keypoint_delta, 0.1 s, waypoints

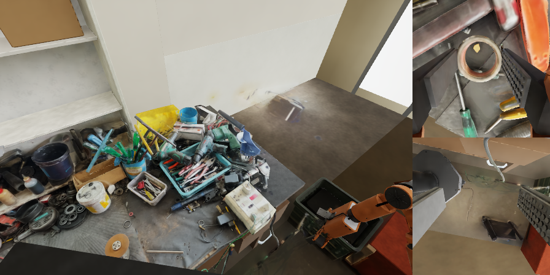R 368 701 262, -15 98 15, 69 0 72, 73. L -802 797 -84, -7 100 3, 29 -1 96, 47. Base. Head 8 44. Camera 874, 0 69 72, 100 0 0

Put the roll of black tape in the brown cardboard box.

R499499500501501501502500500 L501475500485500456512499542 B500500500 E499498
